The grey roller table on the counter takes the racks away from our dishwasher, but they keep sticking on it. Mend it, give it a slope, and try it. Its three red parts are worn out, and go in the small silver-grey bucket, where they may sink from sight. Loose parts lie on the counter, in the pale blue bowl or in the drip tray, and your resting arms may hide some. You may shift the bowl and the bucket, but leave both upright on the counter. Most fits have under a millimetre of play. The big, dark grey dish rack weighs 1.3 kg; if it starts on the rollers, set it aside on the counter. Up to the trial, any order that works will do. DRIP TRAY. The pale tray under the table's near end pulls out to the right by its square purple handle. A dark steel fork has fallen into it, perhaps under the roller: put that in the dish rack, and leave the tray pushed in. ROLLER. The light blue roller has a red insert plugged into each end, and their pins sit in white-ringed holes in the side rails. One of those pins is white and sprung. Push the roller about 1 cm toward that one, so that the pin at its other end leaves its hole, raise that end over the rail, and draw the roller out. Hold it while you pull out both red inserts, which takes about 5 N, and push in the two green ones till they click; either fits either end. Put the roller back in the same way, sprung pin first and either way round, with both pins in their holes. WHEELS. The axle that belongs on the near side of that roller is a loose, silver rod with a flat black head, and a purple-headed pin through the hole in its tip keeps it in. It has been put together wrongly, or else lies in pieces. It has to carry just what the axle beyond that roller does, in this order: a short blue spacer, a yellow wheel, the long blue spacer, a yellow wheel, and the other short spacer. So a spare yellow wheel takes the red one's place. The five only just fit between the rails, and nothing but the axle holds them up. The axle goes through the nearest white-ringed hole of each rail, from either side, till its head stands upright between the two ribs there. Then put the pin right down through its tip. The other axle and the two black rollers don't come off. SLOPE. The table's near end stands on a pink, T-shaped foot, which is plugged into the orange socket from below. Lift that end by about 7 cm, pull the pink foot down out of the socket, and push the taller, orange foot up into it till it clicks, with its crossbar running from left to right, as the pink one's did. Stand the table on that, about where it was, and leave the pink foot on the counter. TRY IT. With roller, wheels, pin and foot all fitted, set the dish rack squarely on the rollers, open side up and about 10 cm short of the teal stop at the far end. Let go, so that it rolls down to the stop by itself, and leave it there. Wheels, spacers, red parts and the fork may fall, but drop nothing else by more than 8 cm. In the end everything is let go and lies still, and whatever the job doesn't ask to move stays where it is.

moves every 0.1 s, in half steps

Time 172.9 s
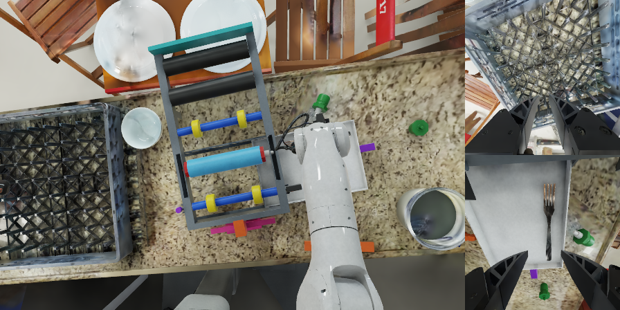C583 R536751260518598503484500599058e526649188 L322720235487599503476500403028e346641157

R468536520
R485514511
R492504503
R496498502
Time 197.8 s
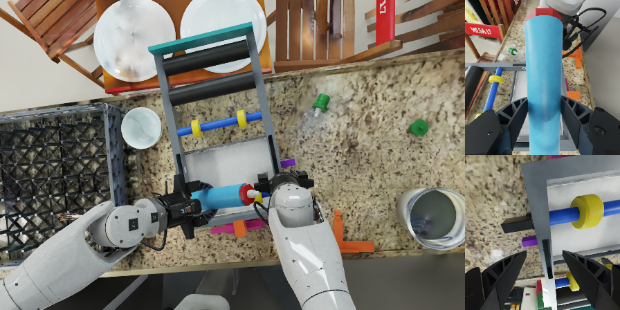C583 R504747241487596525401488496064e527630169 L465717224559580512520500402052e371629170

R500488554460542529500
R493474538460542527500
R487460519460542525500
R484444505460542527500
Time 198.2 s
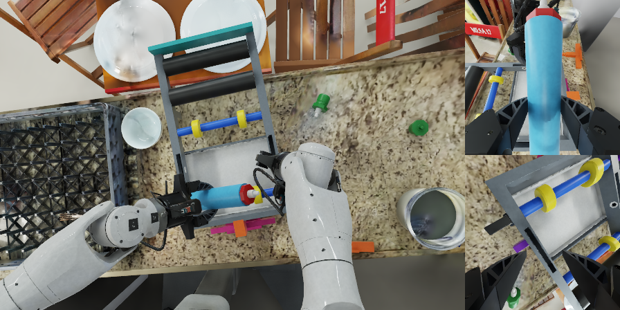C583 R500740246469595501411471534064e524635177 L465717224559580512520500402052e371629170

R484440495458542525500
R485434487458542525500
R468420476453546535500e558528498
R468406470449548538500e557524492
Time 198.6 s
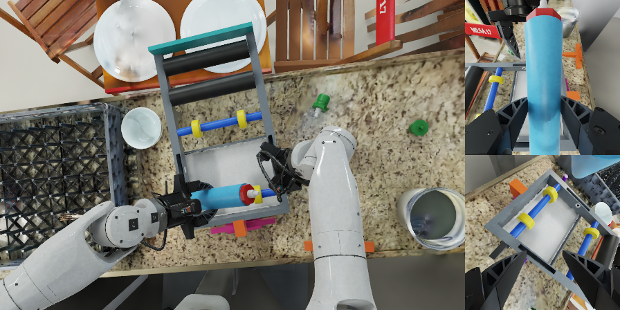C583 R497729243453587487430472566064e528638178 L465717224559580512520500402052e371629170

R468396466447550540500e561522484
R479386460447550540500e566516469
R491390463457544535500
R498400466466538528500
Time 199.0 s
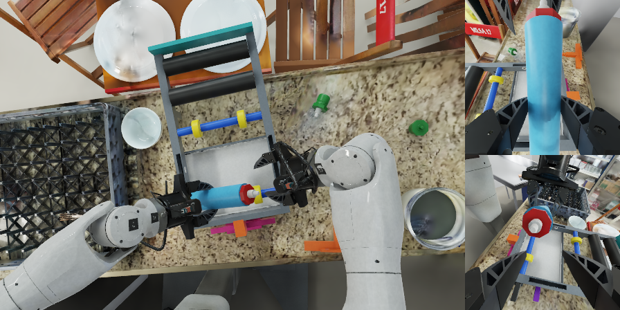C583 R493707235427565480464488593064e539641172 L465717224559580512520500402052e371629170

R503408462468534526500
R506434470477524518500
R505458480485514511500e553526466
R499476492495504508500e531520482
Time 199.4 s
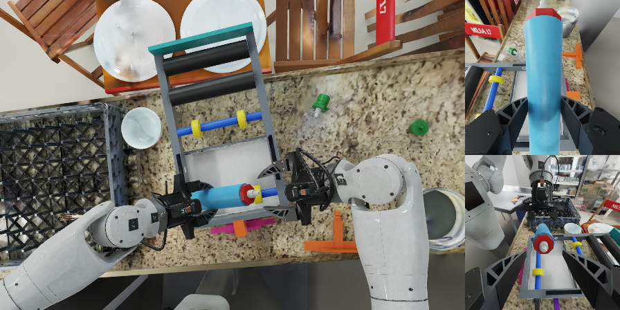C583 R494696230417554483480501598064e548643164 L465717224559580512520500402052e371629170

R496488498
hold
hold
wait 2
R488506497500500498500
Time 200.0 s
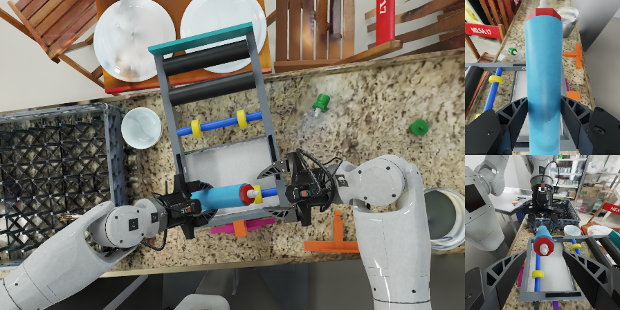C583 R494695230417553483480500598064e549643164 L465717224559580512520500402052e371629170

R476512496
R469518492
R465522491498498498500
R471518492
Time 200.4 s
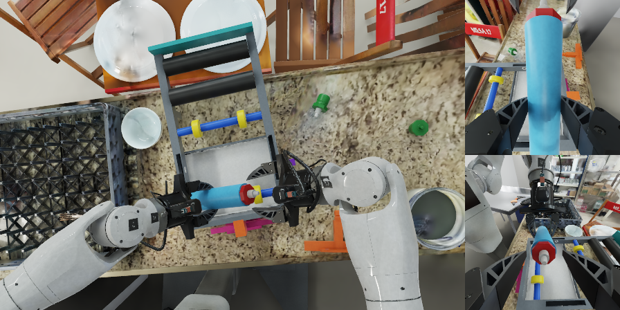C583 R487699229417554483480501598064e548643164 L465717224559580512520500402052e371629170

R476516494
R488508497
R496502498e506506496
Re508506497
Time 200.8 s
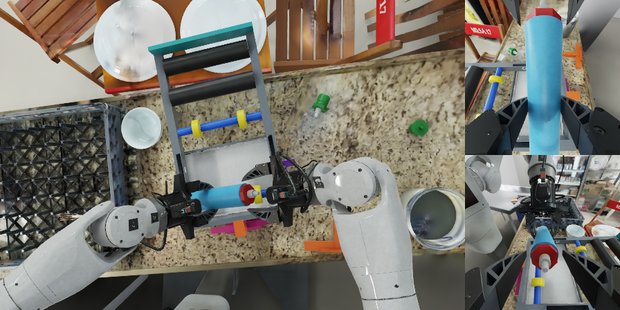C583 R485700228418554482480501598064e548643164 L465717224559580512520500402052e371629170

hold
hold
hold
R500502500500502500460
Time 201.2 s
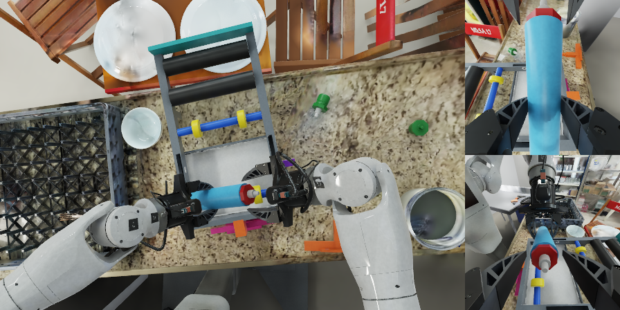C583 R485700228418554483480501598057e548643164 L465717224559580512520500402052e371629170

R500500500500502500460
R500500498500500500460
R500500500500500500460
R500500500500500500460
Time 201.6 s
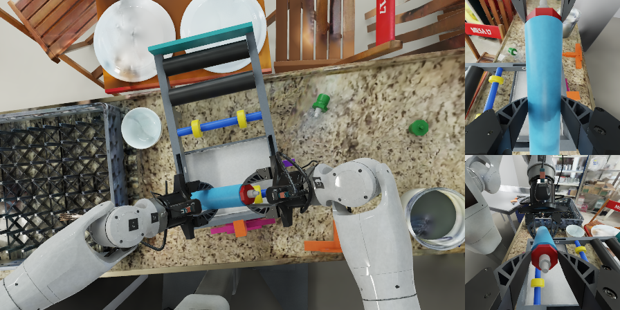C583 R485700228418554483480501598044e548643164 L465717224559580512520500402052e371629170

R500500500500500500460
R508494503
R516490503
R531478508
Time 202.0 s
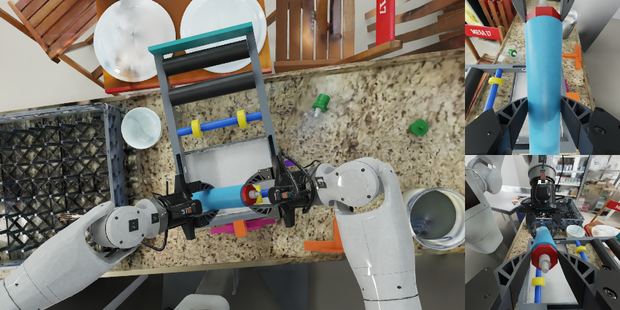C583 R487699228418554482479501598044e549643164 L466717224560579512520500402052e371629170

R547470513 L494504502
R538480497505502490490 L494504502
R522496480505502482490 L496504502
R478526444506500472490
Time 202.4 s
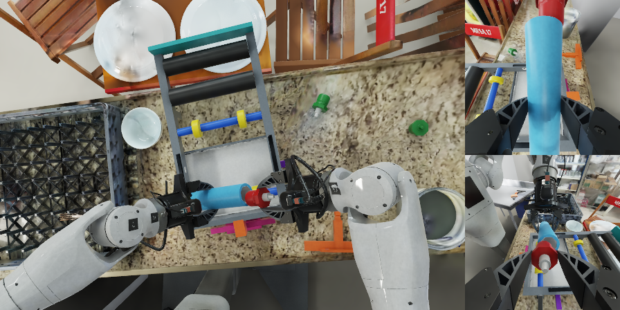C583 R493697226423562486482500598044e549640159 L464718224558580512520500402052e371629170

R446554418507500462490
R438568387505494454490 L508490503
R447578374504492450490 L519476509505502492490
R500500500500500500490 L500500500500500500490
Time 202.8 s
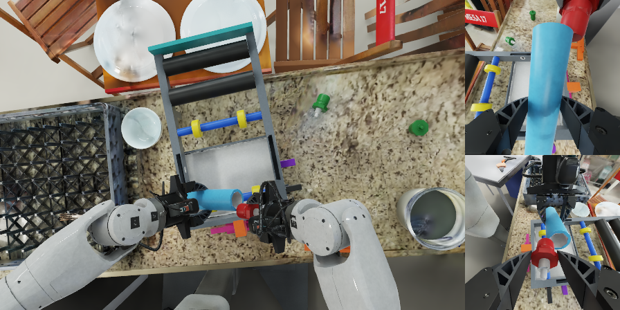C583 R487704216439579492483498599044e546632148 L460723222553584510521498402053e371629170

R500500500500500500490 L500500500500500500490
R512504525502510496490 L506494502
L506496502
R500496504 L506496500
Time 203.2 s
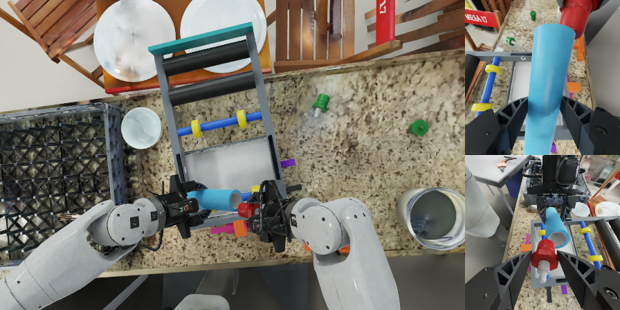C583 R488704218439579493485497599044e545632148 L460722223553584510521499402053e371629170

L504496500
hold
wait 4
R514492501
R528482502
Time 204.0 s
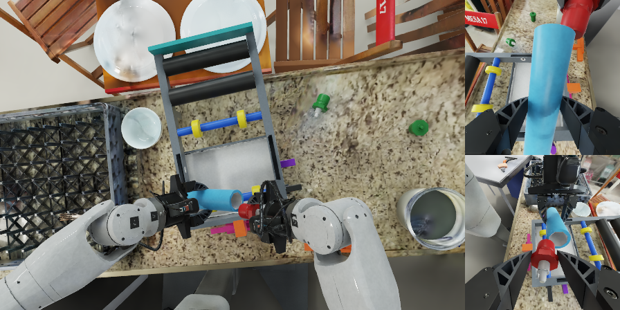C583 R488704217440579492485498599044e545632148 L460722223554584510521499402053e371629170

R558484502502500496490
R582492498503500490490
R607510494505500482490
R621524489506500474490
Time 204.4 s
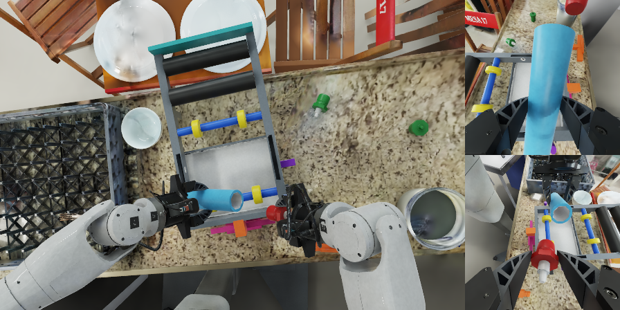C583 R508704216449586493483498599044e547633144 L460722223554584510521499402053e371629170

R625530485504502474490
R625530485504500474490
R628530483504500474490e491490479 L500498500506510500490
R626530483506502474490e487486483 L500496500512522499490
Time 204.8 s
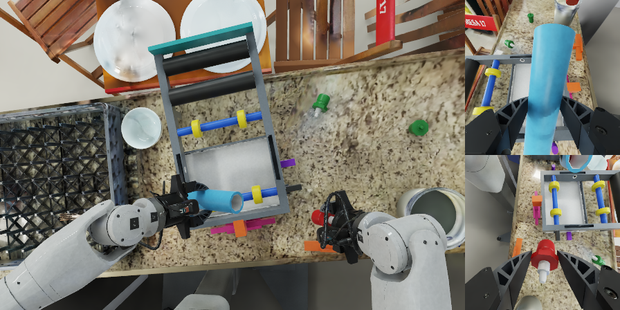C583 R530710213464593495482498598044e548632139 L460722223554583510518500402053e371629170

R630530483506502472490 L498494502524542500490
R628530483504500472490 L496492504534556500490
R626530483504500474490 L494494504536560501490
R626532483504502474490e498498498 L494492504538564501490
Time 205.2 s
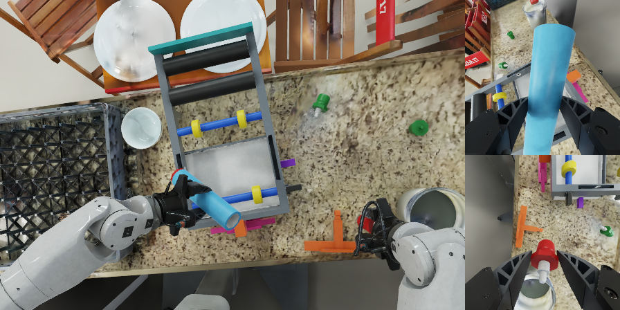C583 R560717210487599499481498598044e548632136 L460719223559581506473527408053e369630170

R626532483504502474490e500500500 L494494504538564501490
R628530479502500472490 L494494504538564501490
R626532481504500474490 L494496504540564501490
R626534481504500474490 L496496506540562501490
